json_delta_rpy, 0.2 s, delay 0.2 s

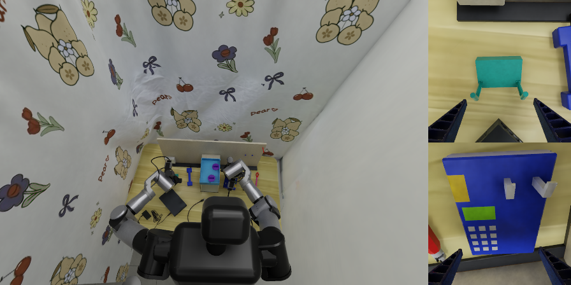R 515 -123 38, 23 -4 -97, 22 98 1, 96. L 450 283 55, 42 0 -91, 1 -100 0, 87. Camera -82 22 1413, 52 -1 -85, 2 -100 2

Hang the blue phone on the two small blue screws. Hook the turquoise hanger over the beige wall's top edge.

{"right": {"position": {"x": 1.2, "y": 0.3, "z": -6.8}, "rotation": {"roll": 0.1, "pitch": -0.1, "yaw": 0.3}}, "left": {"position": {"x": 2.1, "y": 0.2, "z": -6.1}, "grip": 0.85}}
